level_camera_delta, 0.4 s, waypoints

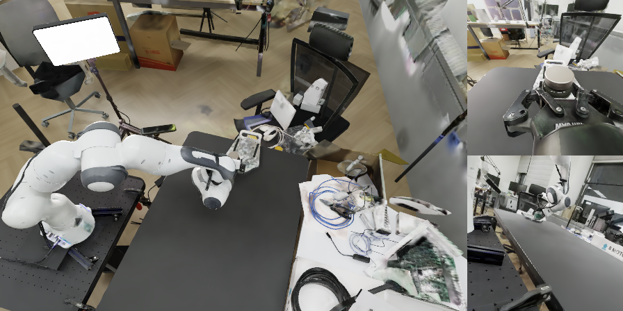R -6 1089 753, 24 41 88, 97 -2 -25, 64. Camera 1188, -1 81 58, 100 1 0

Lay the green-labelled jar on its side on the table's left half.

R463482403444498517475
